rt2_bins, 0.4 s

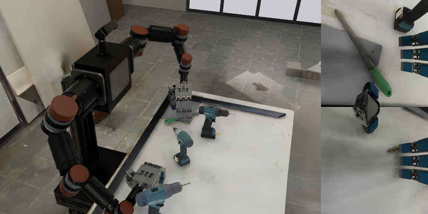R 389 -411 23, -7 4 -100, -59 -81 1, 73, tips -100 -54 143, -119 -140 144, -95 -161 142, -66 -175 139. L 384 186 80, 4 8 -100, 73 -68 -2, 75, tips -103 54 141, -119 147 144, -90 161 142, -58 169 137. Camera 871 -1475 1294, -28 78 -56, 94 34 0

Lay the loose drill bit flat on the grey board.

0 124 146 129 128 128 128 117 128 128 128 127 127 128 128 128 128 128 128 128 128 128 128 128 128 128 120 128 128 128 128 128 128 128 128 128 128 128 128
